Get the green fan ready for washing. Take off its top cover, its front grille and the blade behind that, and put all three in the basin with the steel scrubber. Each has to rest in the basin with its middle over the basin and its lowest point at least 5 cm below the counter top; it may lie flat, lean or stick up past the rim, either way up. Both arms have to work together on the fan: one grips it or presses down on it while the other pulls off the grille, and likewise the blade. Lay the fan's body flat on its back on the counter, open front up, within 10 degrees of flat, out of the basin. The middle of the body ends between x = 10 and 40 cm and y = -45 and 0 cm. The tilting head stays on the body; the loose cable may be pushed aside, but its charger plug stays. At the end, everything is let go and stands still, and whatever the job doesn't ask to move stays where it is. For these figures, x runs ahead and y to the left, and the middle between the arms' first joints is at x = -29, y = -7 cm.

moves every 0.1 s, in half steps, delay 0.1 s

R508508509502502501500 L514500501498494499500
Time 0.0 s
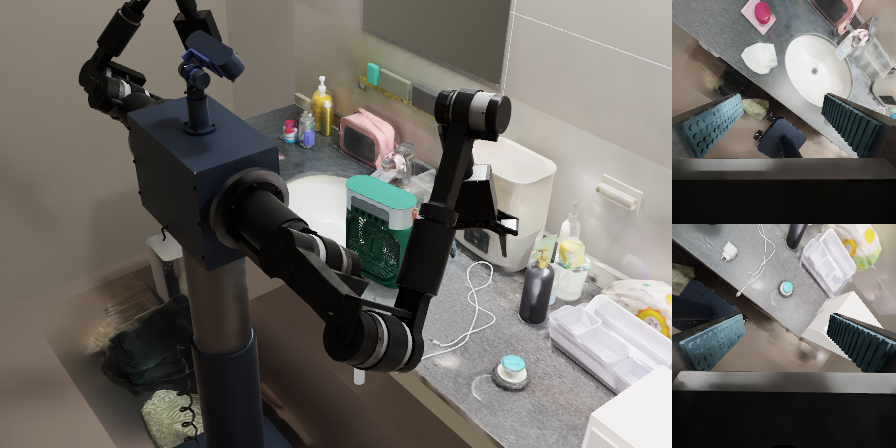C535 R571722540526595518594478475087 L423724738522596519595482475085

R516512519502504501500 L527500500497490498500
R534530535505510504500 L560502500494482498500
R549548551506514505500 L588504495490472497500
R560568560506516505500 L608514485487468498500
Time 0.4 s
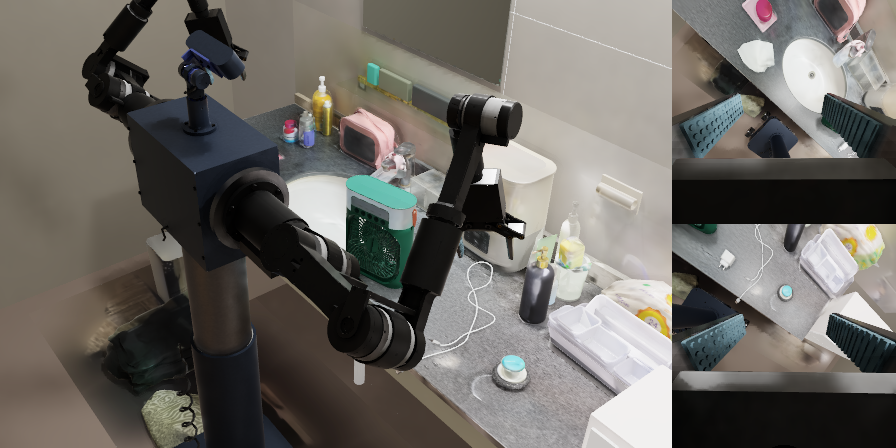C535 R578729547525595519593482467086 L434724739522596517598479493085

R565582563508518506500 L623524479485466496500
R563594559508518506495 L623534469482466497500
R558600553505516506495 L618538458482468497500
R553608546505516506495 L612546449484470498500
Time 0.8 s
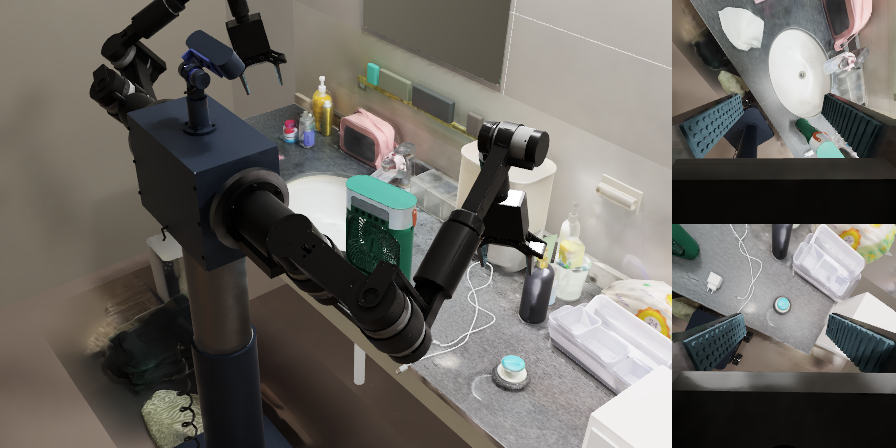C535 R591746558524595521588488455083 L457729735521597511595477520085

R545612543505516506500 L608550445483472500500
R538614536504516505500 L601556438482474501500
R532620531505514504500 L596558431483472500500
R521622525505514504500 L589560424482472501500
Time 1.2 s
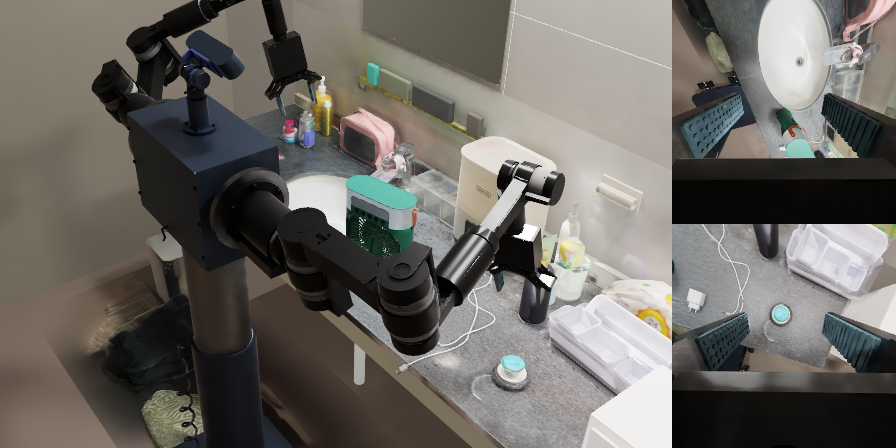C535 R603774567523595521582494442080 L483741721520598502585481549085

R515626521504514505500 L585562419482474501500
R505624514504512505500 L579562414480474503500
R502618511505512504500 L572564409480476503500
R495596506504510505496 L561558414482480504500
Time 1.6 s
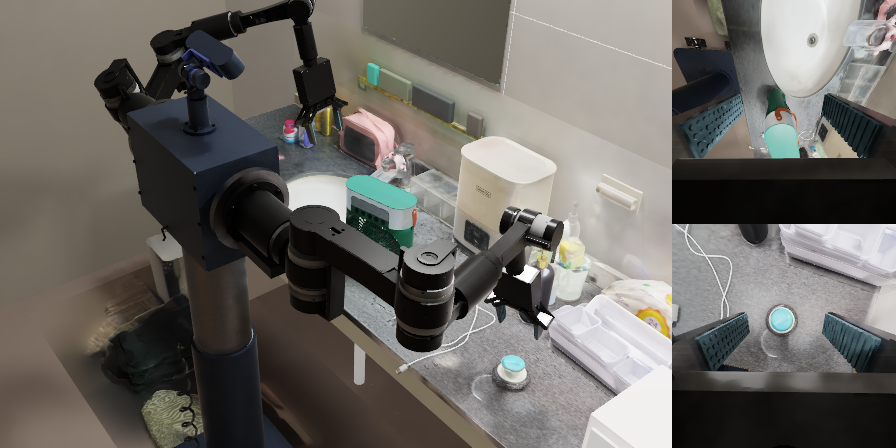C535 R605800570522595522575498434080 L501754704519598492572491569085

R492574504502506504500 L548550421485482504500
R493546502 L534536441489486502500
R495522504 L522526457492492501500
R498506506 L511514476
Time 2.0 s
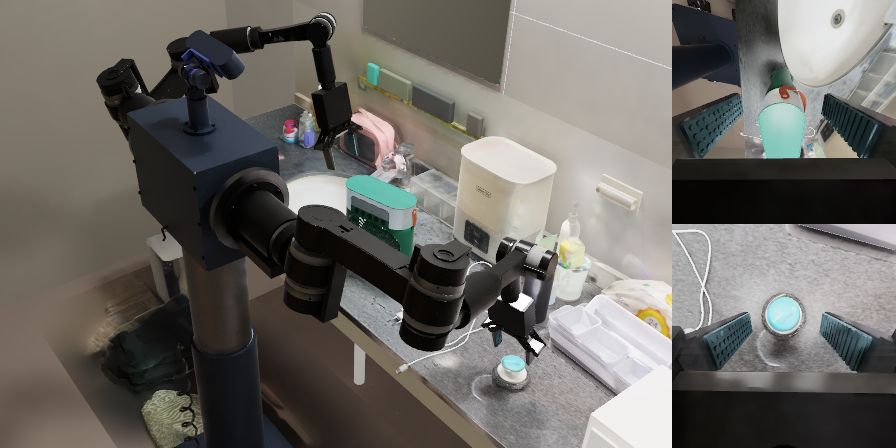C535 R604812569521595521573499432075 L509763692519597486563499577085

R501496506 L502504491
R499494504 L498502496
R499494504 L498500496
R499494504 L498500496
R499494504
R500496503
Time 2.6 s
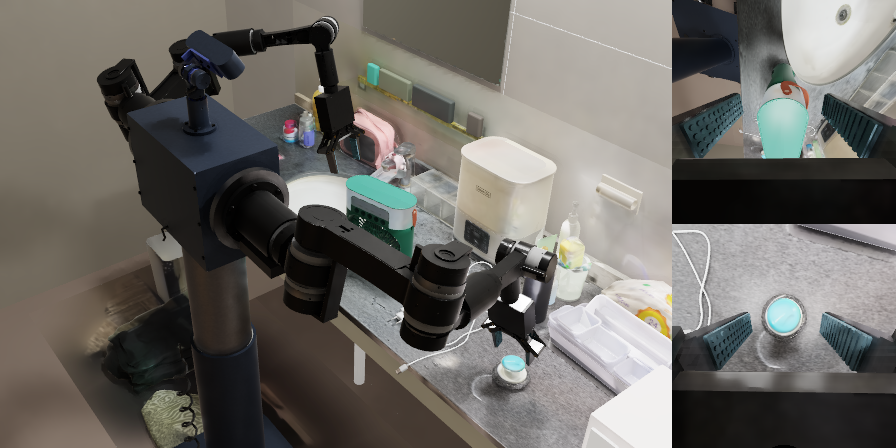C535 R604813570521595522573500432075 L510763691519597485563500577085

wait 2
R499500502 L501502498
R499504502 L502506497
R502508501 L506514495
R502510501 L509520494
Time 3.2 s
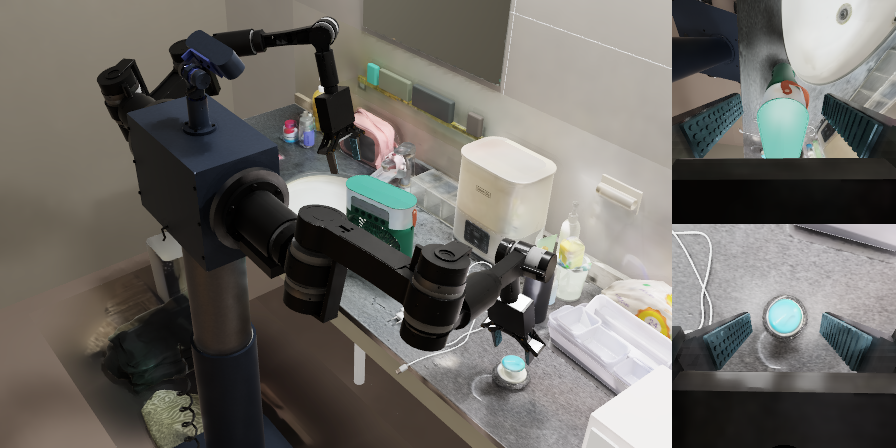C535 R604813570521595522573500432075 L510765690519597485563500577085

R500512503502502501495 L512526491
R500514503502502501495 L513530490500502500500
R500516503500500500494 L514530488
R500516503 L513526490
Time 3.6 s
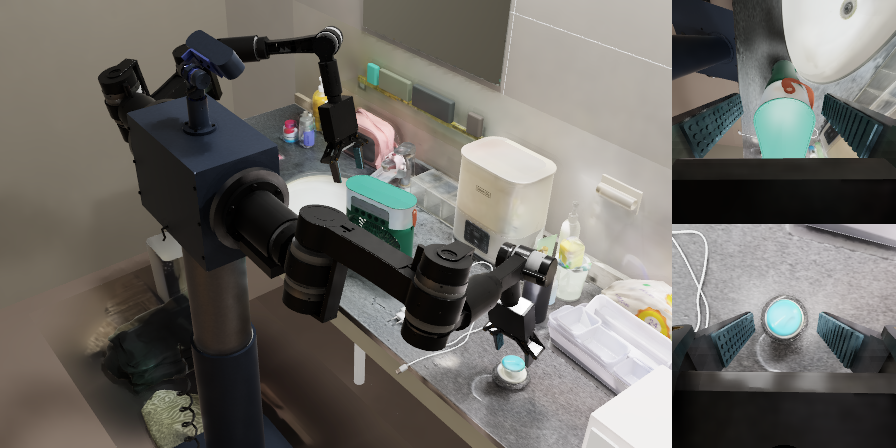C535 R605816571521595522572500431069 L513770688519597485564500577085

R502520504 L511520488
R502522504 L510512490
R504524505 L510506490
R505528506 L512504491
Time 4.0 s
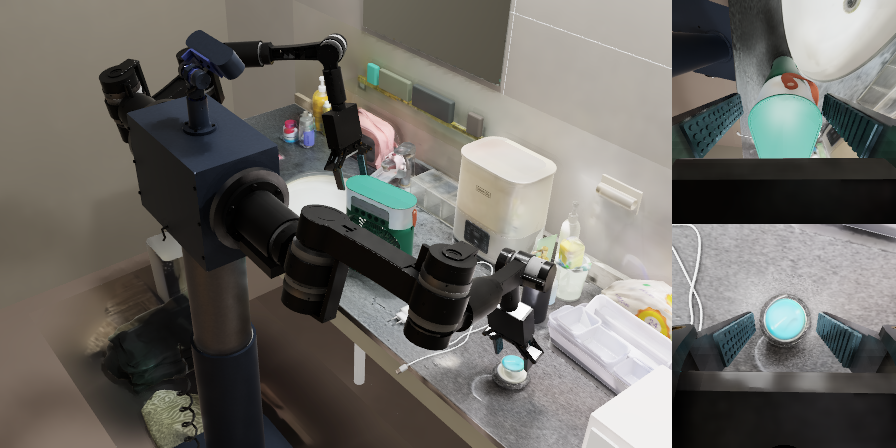C535 R605819571521595522573500431069 L515773686518597485564500577085

R504524505 L508504493
R502516504 L504502495
R502508504500500500472 L502502497500502500491
R500502503500500500472 L501500498500502500491
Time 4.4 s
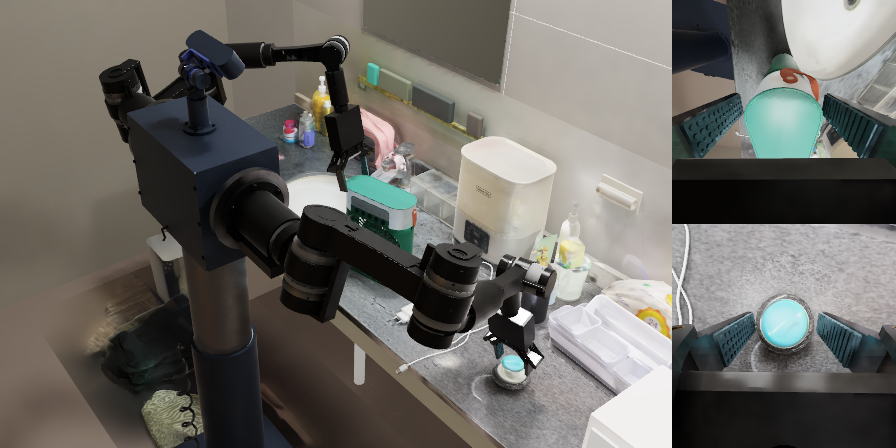C535 R606824572521595522573500431059 L516774685519597485564500577084

R500500500500500500481 L500500500500500500493
R500500500500500500493 L500500500500500500494
R500500500500500500494 L500500500500500500494
R500500500500500500493 L500500500499500502494
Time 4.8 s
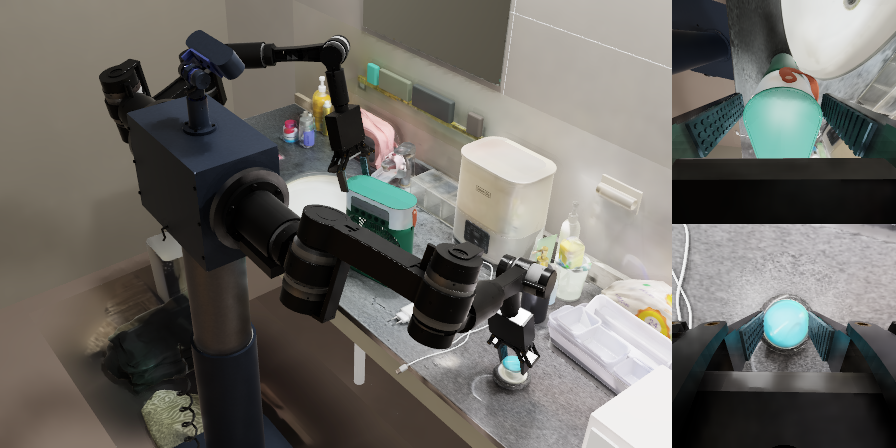C535 R606824572521595522573500431048 L516774685519597485564500577083

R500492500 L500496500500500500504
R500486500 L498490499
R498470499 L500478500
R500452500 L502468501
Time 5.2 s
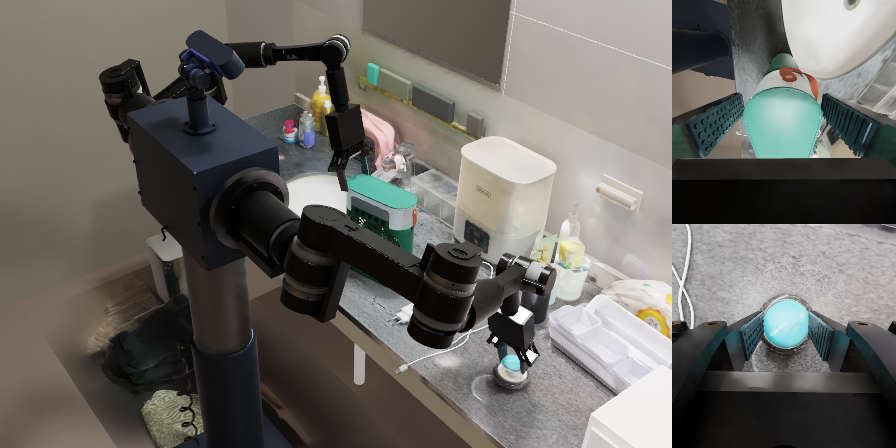C535 R606821572521595522573500431048 L516772685519597485564500577083

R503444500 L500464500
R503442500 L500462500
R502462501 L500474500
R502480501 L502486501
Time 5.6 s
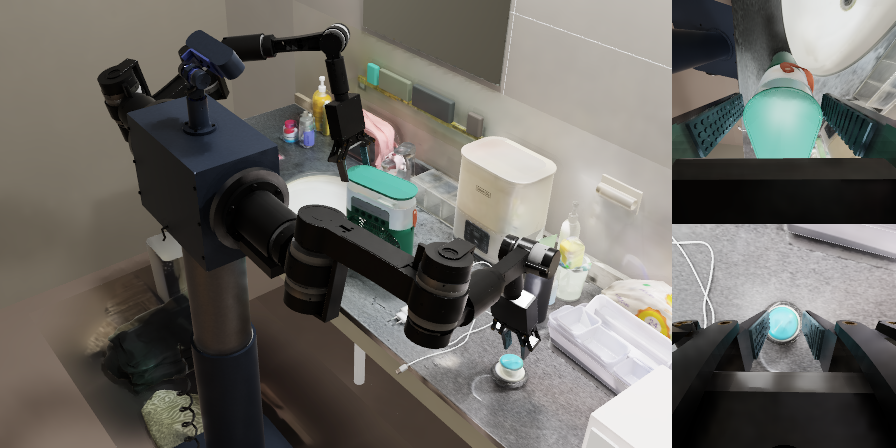C535 R606811572521595522572500431038 L516765685519597485564500577083

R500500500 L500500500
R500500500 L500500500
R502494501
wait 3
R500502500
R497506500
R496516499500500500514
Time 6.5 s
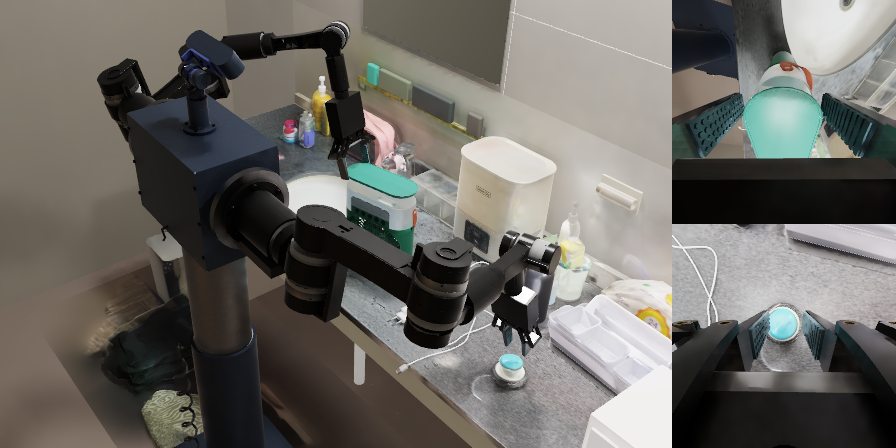C535 R606810573521595522573500431038 L517764685519597485564500577083

R494524498500500500514
R491530498500500500522
R490532500500500500515
R493534500500500500516
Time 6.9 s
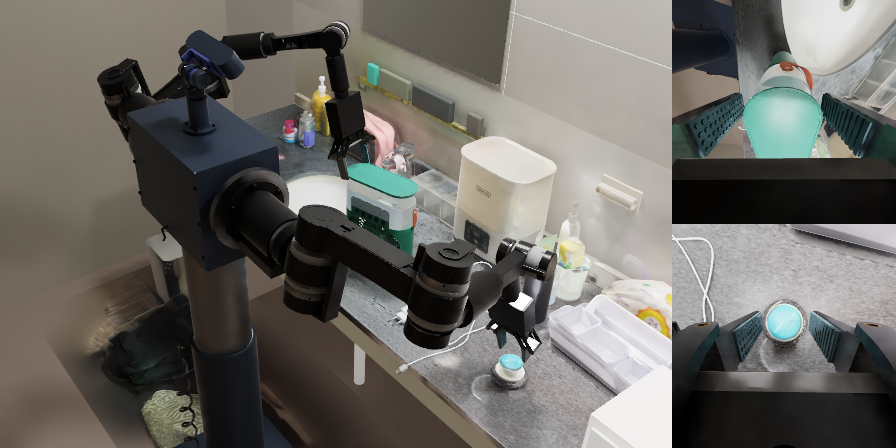C535 R605815572521595522572500431061 L517764685519597485564500577083

R496534502500500500509
R501532506500500500506
R505532506
R502522504
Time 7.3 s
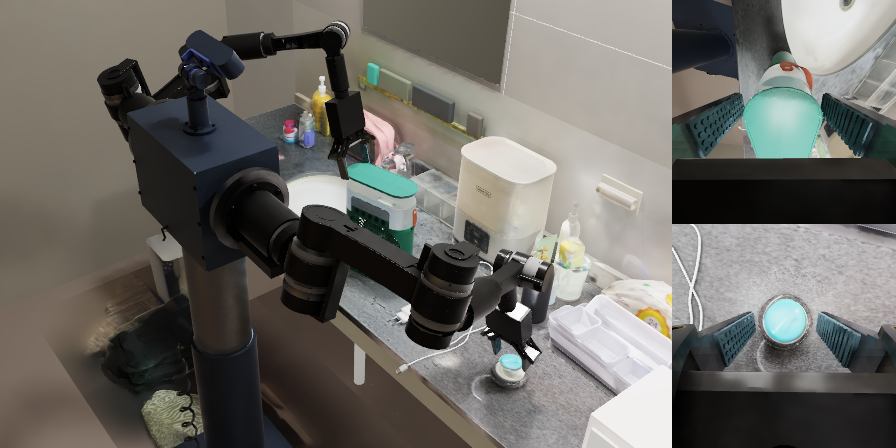C535 R605821573521595522572500431069 L517764685519597485564500577083

R500512503
R502504501500500500472
R500502500500500500472
R500500500500500500480
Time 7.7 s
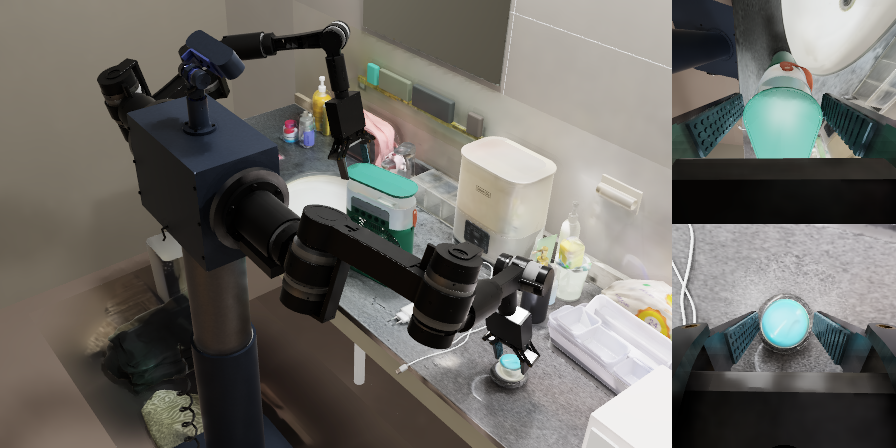C535 R605823573521595522572500431047 L517764685519597485564500577083

R500500500500500500494
R500500500500500500495
R500500500500500500495
R500494500500500500505
R500486500
R500468500
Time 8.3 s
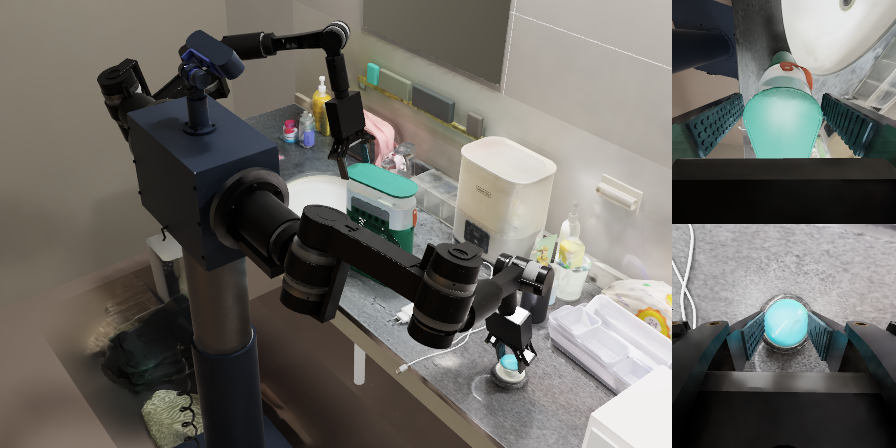C535 R605823573521595522573500431046 L517764685519597485564500577083

R500452500
R502444501
R502442501
R503462500
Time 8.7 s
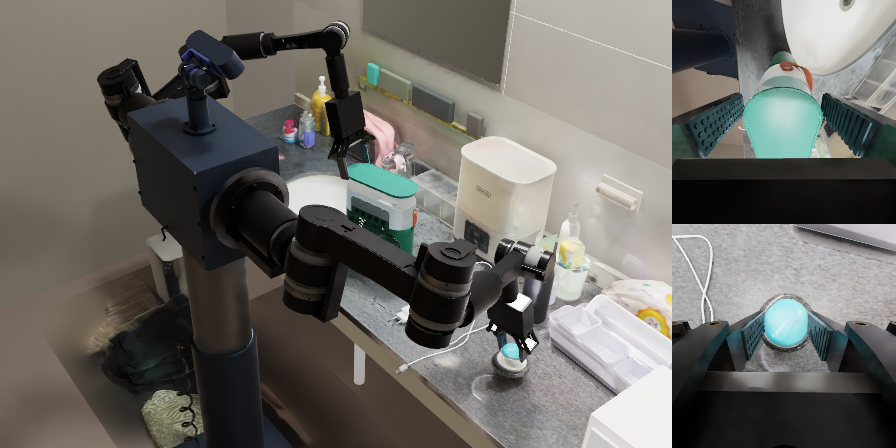C535 R605813573521595522573500431046 L517764685519597485564500577083

R503480500
R500492500
hold
hold
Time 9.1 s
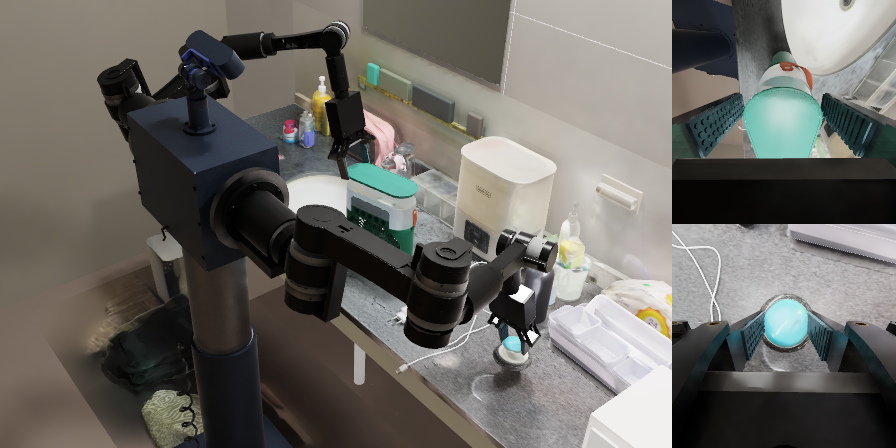C535 R605809573521595522572500431047 L517764685519597485564500577083

hold
L496500512500496500500
L489500524500492500500
L476500552500486500500
L469500579500478500500
L461502596500472500500
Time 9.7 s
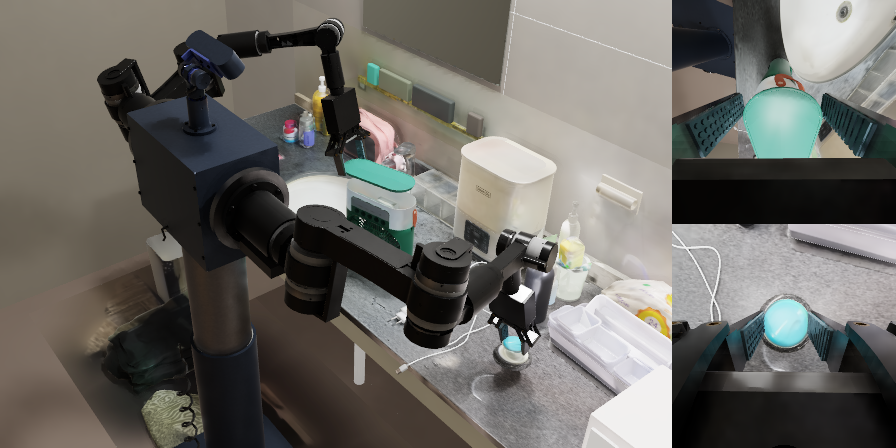C535 R605809573521595522572500431047 L513764695520597486556500583083

L455502608500470500500
L452500616500468500500
L453500617500466500500
L456508609500468500490
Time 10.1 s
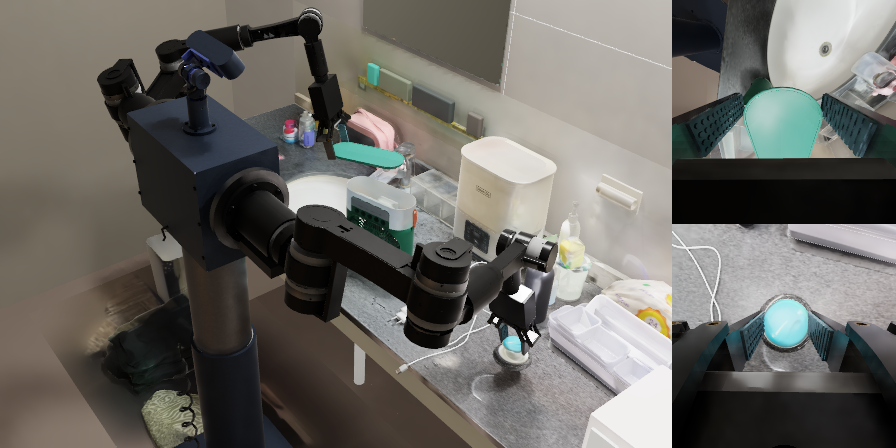C535 R605809573521595522572500431047 L503764719523597492535500594083

L459514599500472500490
L463528587500476500490
L467538578500478500490
L472552564498482499504
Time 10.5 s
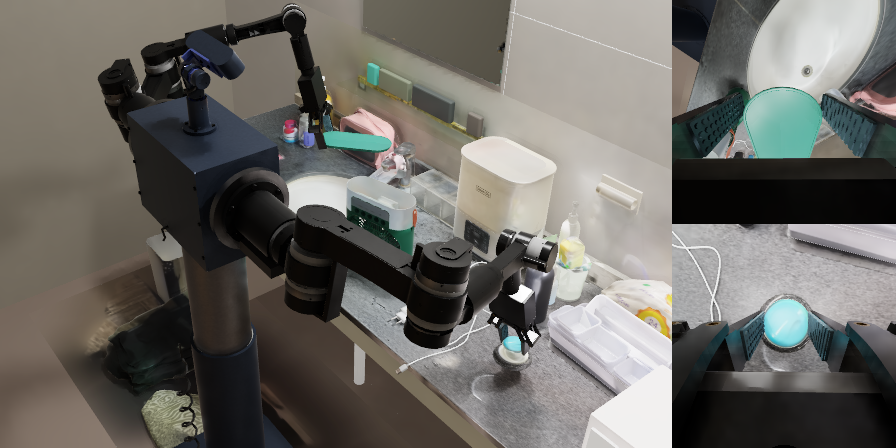C535 R605809573521595522572500431047 L494770738524597496517500599083

L478562553500486500500
L484578538500488500490
L490590527500492500490
L494602518
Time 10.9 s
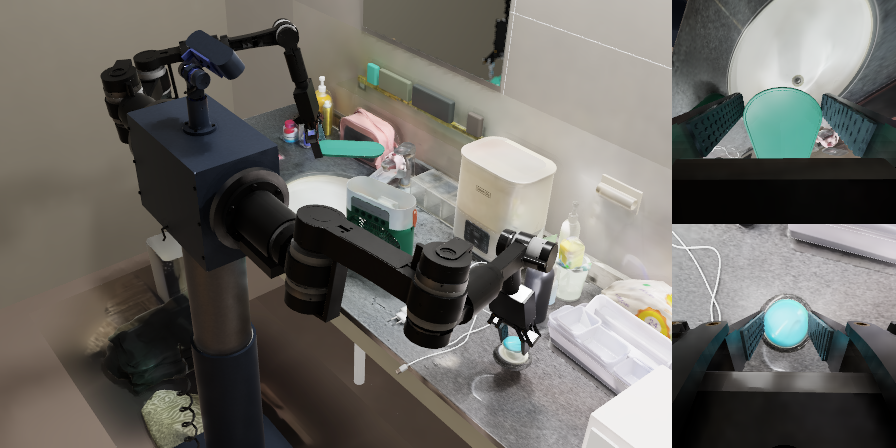C535 R605809573521595522572500431047 L491786747524597498508500600082

L496610509499498502504
L496614505
L500614503500500500490
L499616502
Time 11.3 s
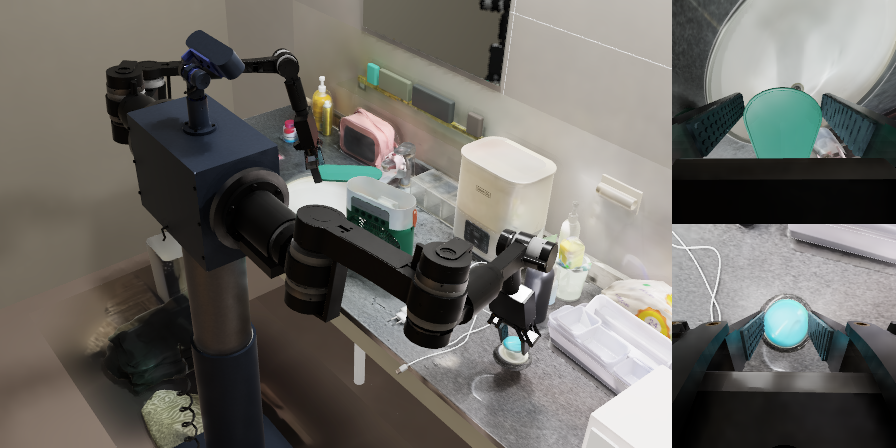C535 R605809573521595522572500431047 L491810748524597498507500600082

L499614502500500500504
L499616502
L499616502
L499614502499500502490
